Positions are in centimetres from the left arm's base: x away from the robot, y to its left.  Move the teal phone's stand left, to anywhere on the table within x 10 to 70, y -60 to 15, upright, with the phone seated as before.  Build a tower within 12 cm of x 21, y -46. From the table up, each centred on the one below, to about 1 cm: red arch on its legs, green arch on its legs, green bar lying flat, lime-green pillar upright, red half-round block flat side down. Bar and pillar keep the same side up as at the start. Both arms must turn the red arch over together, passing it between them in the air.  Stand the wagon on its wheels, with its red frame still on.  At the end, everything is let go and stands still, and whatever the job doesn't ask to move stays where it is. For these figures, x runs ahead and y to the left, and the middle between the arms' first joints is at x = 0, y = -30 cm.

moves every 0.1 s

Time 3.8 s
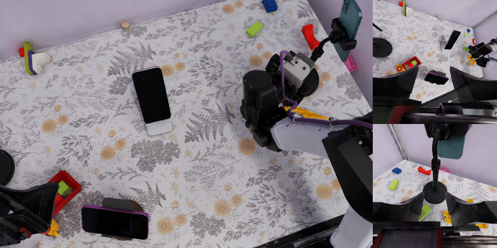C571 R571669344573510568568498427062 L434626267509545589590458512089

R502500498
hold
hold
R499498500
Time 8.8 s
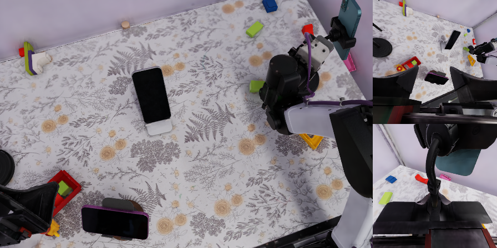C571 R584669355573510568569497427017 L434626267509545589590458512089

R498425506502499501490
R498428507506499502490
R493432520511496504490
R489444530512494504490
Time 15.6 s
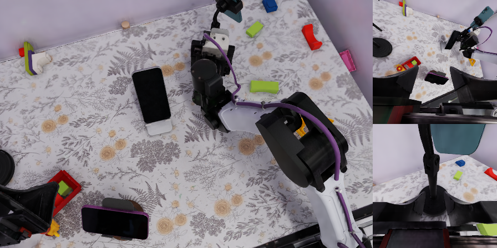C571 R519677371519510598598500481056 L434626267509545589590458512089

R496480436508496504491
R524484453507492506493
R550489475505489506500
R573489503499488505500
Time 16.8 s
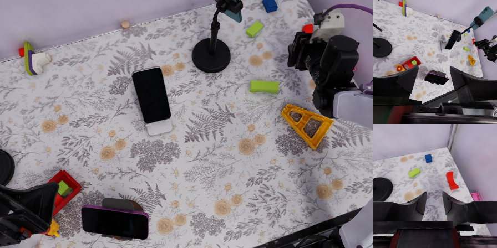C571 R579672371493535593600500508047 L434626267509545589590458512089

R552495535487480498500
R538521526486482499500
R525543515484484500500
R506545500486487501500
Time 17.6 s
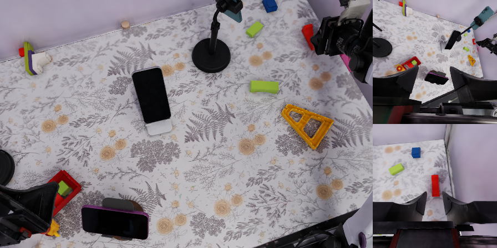C571 R594678379479549585597502524047 L434626267509545589590458512089

R499497504502497500500
R499498504
R500501502
R500503501
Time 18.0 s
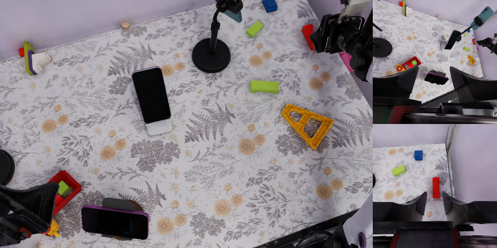C571 R593677380476547585597501526047 L434626267509545589590458512089

R501504500
R500503500
hold
hold
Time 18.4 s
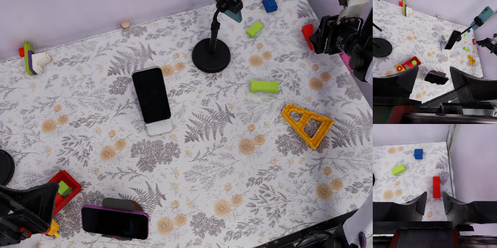C571 R593678380476548585596502526047 L434626267509545589590458512089

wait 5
R502506502503500500500
R502513504505499500500
R502514503504499500500
R501521499
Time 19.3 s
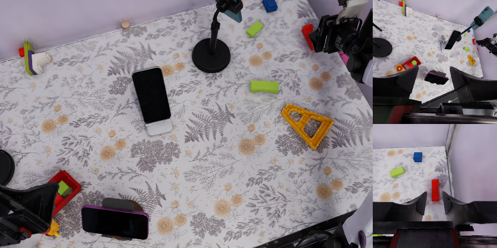C571 R593679383476544587596500527047 L434626267509545589590458512089

R501522496500499501500
R501518496
R501516495
R502516494
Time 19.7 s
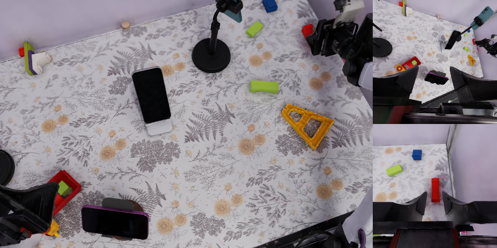C571 R593682383475542587596499527047 L434626267509545589590458512089

R502516494
R502517494
R502520494
R501518493
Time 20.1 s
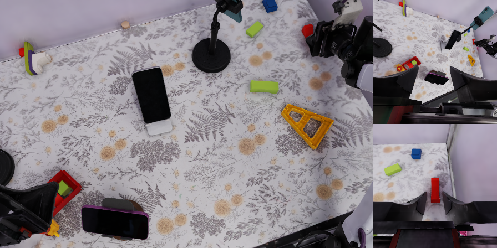C571 R593684383475542588596499527047 L434626267509545589590458512089

R501515493
R501512493
R501509493
R501510493
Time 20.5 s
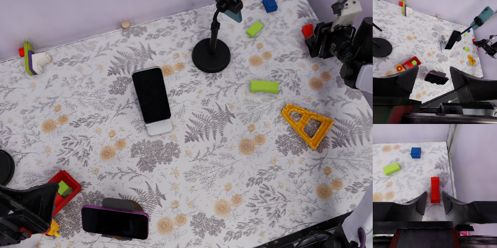C571 R593685383475542588596499527047 L434626267509545589590458512089

R501510493
R501509494
R501506496
R501504498
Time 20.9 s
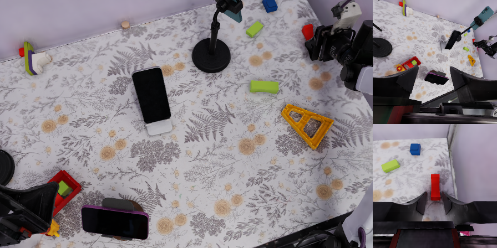C571 R594687382475543587596500527047 L434626267509545589590458512089

R500502499
hold
hold
hold
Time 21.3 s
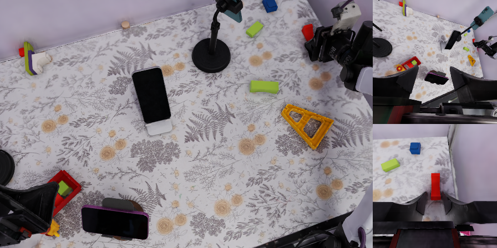C571 R594688382475543587596501528047 L434626267509545589590458512089

R500500500500500500465
R500500500500500500465
R500500500500500500474
R500500500500500500487
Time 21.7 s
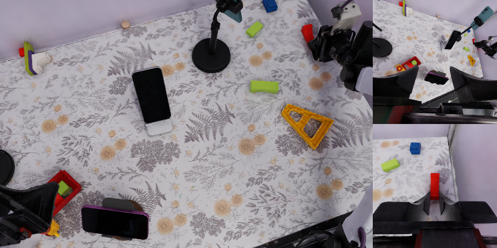C571 R594688382475543587596501528025 L434626267509545589590458512089

R500500500500500500487
R500500500500500500487
R499484499
R498468498
R485455484499501507490
R472441471498502513490
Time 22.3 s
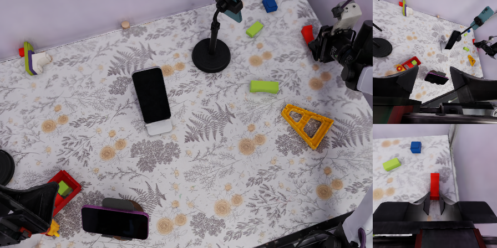C571 R593686379475545585596503527025 L434626267509545589590458512089

R457435458499503520490
R447433453500503525490
R438439450500503528490
R437447449499504530490
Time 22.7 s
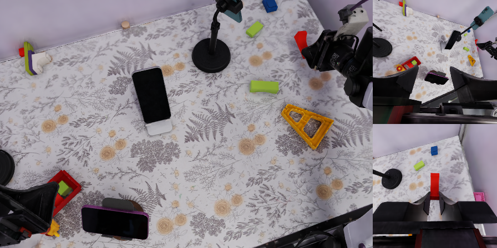C571 R579673363469543584594523523025 L434626267509545589590458512089

R439449449499505531490
R442447451500506532490
R444445452500507532490 L509500504498504494466
R445445453500508531490 L519499508497508489466
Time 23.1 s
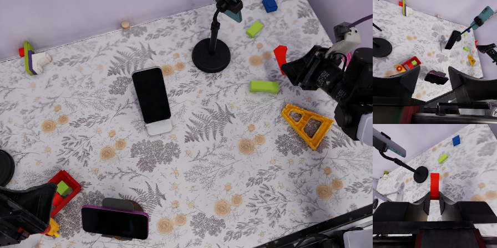C571 R560663345459538583585549519025 L435627268510546588590457512068

R447447453500509531490 L533498515494513481476
R448449452499509531490 L543493519493518474500
R451452452498510532490 L552487521494521470500
R453453453497511532490 L555484520494522467500
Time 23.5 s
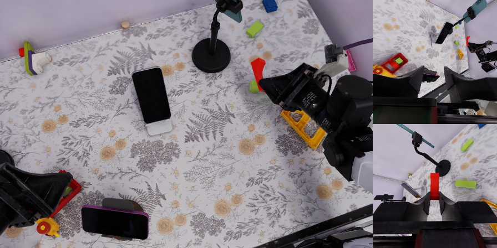C571 R542651328452529583569570516025 L444630273532550580579439506055

R454455453497512532490 L557482519495523466500
R455457453496512532490 L558478520495523465500
R458460453494513532490 L557476521496524465500
R461462455493514532490 L557474521496524465500
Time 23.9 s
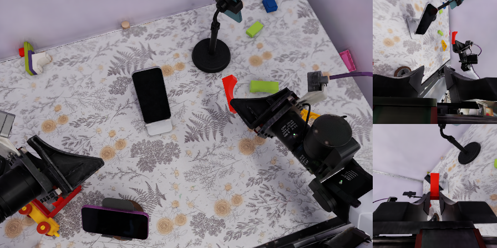C571 R522639310446517582548587514025 L459630280561543567557418502055

R464465456492515531490 L556474520497524465500
R466467457491516531490 L555472519497524465500
R471469462491517529490 L553471517497523465500
R476467468492518529490 L551471516497523465500
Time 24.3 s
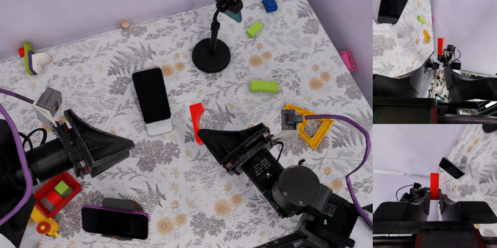C571 R505633292444512582527596505025 L475629287583525551527404503055

R481464477494518528490 L543473512498521469500
R482459481496517528490 L536476507499519474500
R493461492498515523490 L522479500501513483500
R502467501499513518490 L511482495502509490500
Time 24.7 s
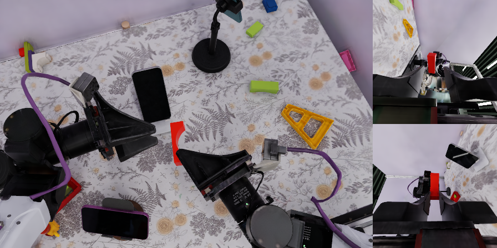C571 R496629283448507585512599499025 L485626292592506538505400505055

R509473508500511513490 L504485493503506494500
R509477508500509510490 L502491494502504497500
R506480505500507508490 L502496496501503498500
R505482504500505507490 L501500497
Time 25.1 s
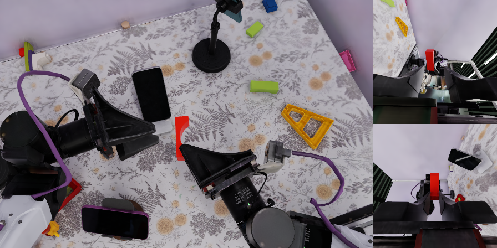C571 R498626285454504589506600499025 L486622291594501535501400502055

R503485503500504506490 L501501498
R502491502500502503490 L501503499
R501496500 L501504500
R500498499 L501504500
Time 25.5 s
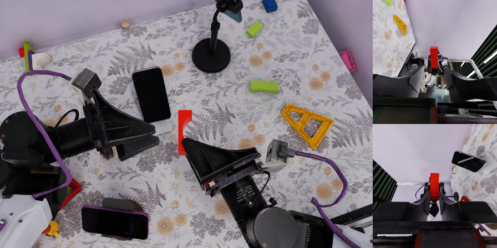C571 R499623286457502590501600499025 L486622290594501534500400501055

L501503500
hold
hold
hold
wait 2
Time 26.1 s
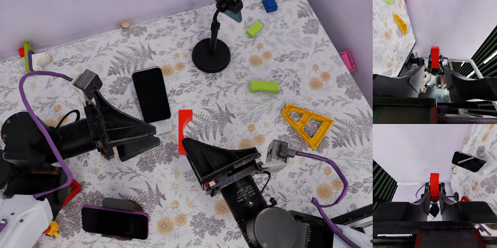C571 R499622286457502590501600499025 L486623290594501534500400502055

L510499505
L518497509
L523496512
L522493515
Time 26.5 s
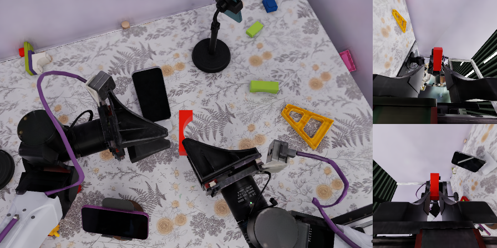C571 R499623286457502590502600499025 L492625290595502530501400505055

L516489516502496501500
L512488515502496500500
L507489513502496500500
L506490513502496500500
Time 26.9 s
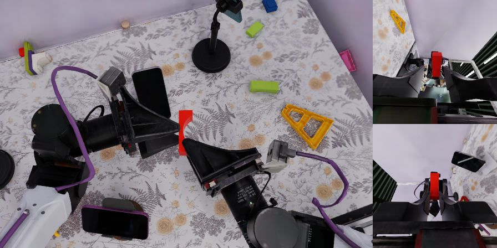C571 R499623286457502590502600499025 L496624292595503531501400505055

L506491512502496500500
L507490512503497500500
L508489511503497500500
L508490511503497500500
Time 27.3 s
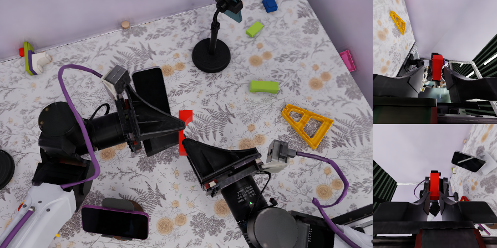C571 R499623286457502590502600499025 L498624293595503531501400505055

L505489510503497500500
L502489510503497500500
L500489509503497500500
L499489509503497500500
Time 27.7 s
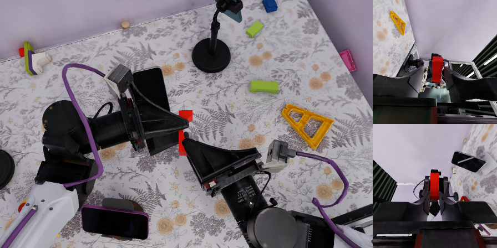C571 R499623286457502590502600499025 L500624293595503531501400506055

L499490508503497500500
L499489508503497500500
L499491507503498500460
L499494505502498500460
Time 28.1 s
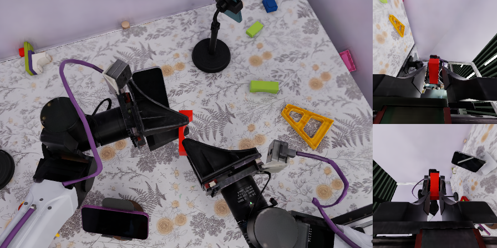C571 R499622286457502590502600499025 L500622295594502533501400503035

L499498502501499500467
L499500501500499500487
L499500501500499500487
L499500501500499500487
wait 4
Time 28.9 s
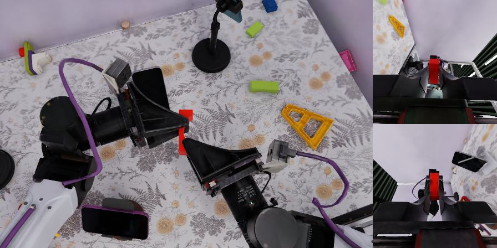C571 R499622286457502590501600499025 L500622295594502533501400503025

R500501500500500500528
R500501500500500500528
R500501500500500500524
L501500498
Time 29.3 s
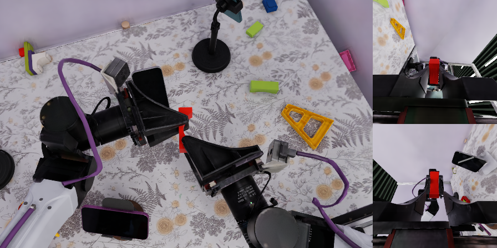C571 R499622286457502590501600499052 L499622296593502535501400503025

L501500496
L501500496
L500500497
L500500497
L500500498
L501500497
L501500497
R508501485 L500500498
R515502471
R527509474503494492500 L493506490503504504490
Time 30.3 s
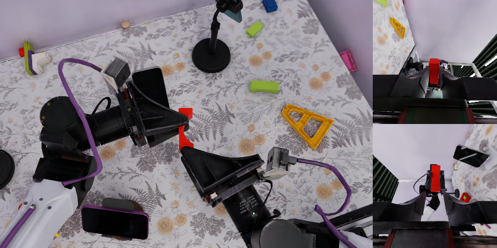C571 R499621279451500587500600500052 L500622295594502534502400503025

R538519490506490484500 L486512482506507508490
R539530518509486475500 L495524474511512516490
R529539529510479469500 L503531468516516522490
R516547531510472464500 L514535464520520526490
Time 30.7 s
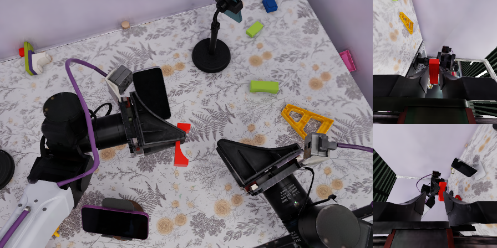C571 R515621287448498585513599510052 L499630290596514526516401494025

R508553524508465462500 L521535463524522528490
R504553516507460462500 L525537459525525529490
R503548512507458465500 L524545459523524531490
R503536512508457468500 L520552464522522533490
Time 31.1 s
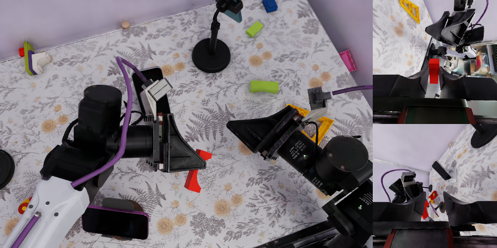C571 R522639299432520571545588518052 L508637279594533508534413464025

R506524514511457472500 L517558467521520534490
R510517517513458473500 L515561469520520535490
R514520519514460474500 L514559470521520535490
R518525520512462473500 L514554474522520534490
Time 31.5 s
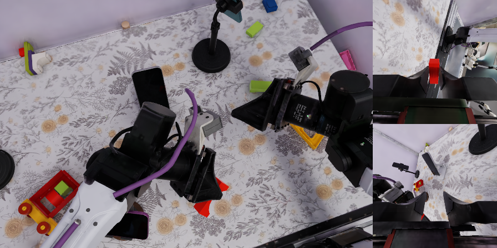C571 R526644310420536548557571543052 L516652267581559498546435439025

R522530520511463473500 L514551476523520534490
R524533521510465472500 L512550479524519533490
R527534521509466472500 L511550482524519533490
R528536519508467472500 L507551487525519533490
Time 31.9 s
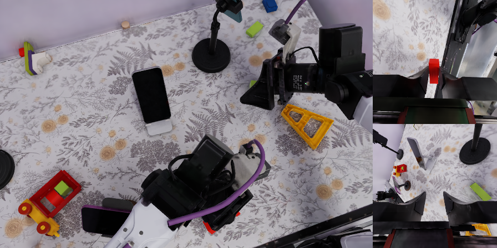C571 R533652323421554528556547568052 L523667257560580496543464417025

R530535519507467472500 L504552493525518533490
R533536519506469471500 L498547501522515529490
R536536520506470469500 L493540507520513526490
R538537520506471468500 L490524511515507518490
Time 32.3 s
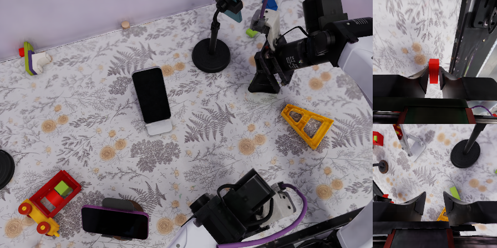C571 R539660334431571513542525587052 L526681252538593503531491405025

R540537520505471468500 L491510513510503511490
R538539517505472468500 L493501511507500506490
R535540514504472468500 L495499508504499504490
R529539504503476471500 L496500506503499503490
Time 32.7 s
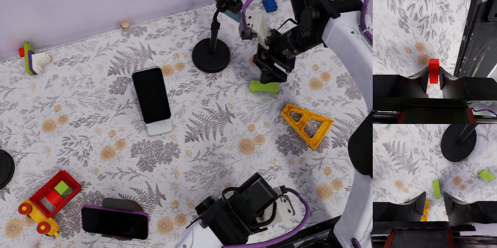C571 R548670345451587507523505597052 L524683254533594508529498404025

R521535498502479475500 L497500505502499503490
R514524492500486482500 L498500504
R511515492498492489500 L498500502
R511513490495497493500 L498502500
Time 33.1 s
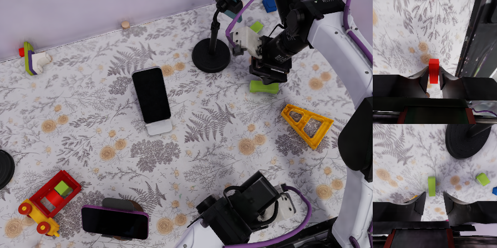C571 R550675346463593506508497600052 L524682255531594510529500404025

R510512489494499495500 L497503498
R509512489493500496500 L499503499
R508512489493501497500 L500502499
R507511489493501497500
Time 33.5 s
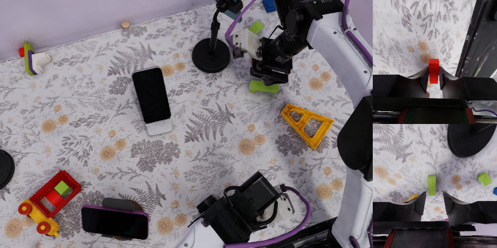C571 R551676345466594504506498600052 L523683255530595510530500404025

R505507491495501498500
R503504493497501499500
R501501496
hold
